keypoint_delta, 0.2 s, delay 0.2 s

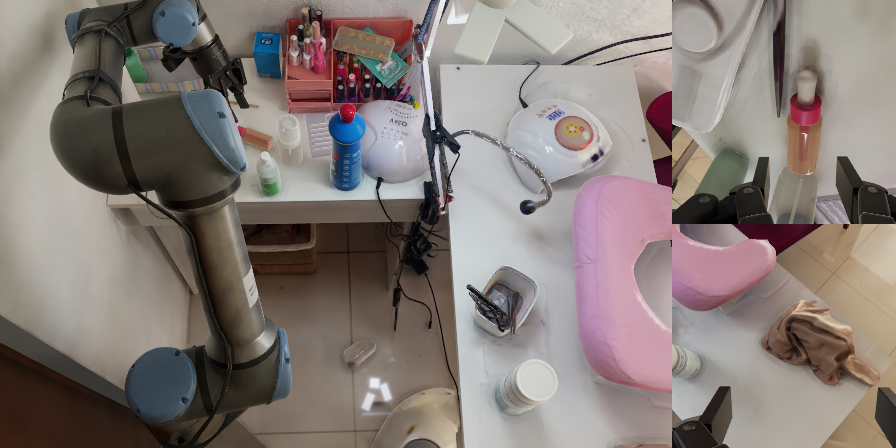R 464 822 -31, 35 88 31, 68 -1 -73, 88. L -210 1156 788, 34 87 -37, 39 23 89, 44. Camera 1240, 0 91 41, 100 0 0

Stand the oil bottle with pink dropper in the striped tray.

L509551490499499495503501503
